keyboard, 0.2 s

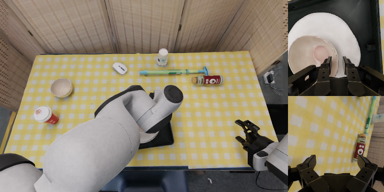R 419 732 156, -26 70 67, -25 -72 65, 85. L 33 789 219, -17 98 1, 98 17 -5, 24. Camera 857, -1 91 41, 100 1 0

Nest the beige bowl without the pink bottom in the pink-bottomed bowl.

-
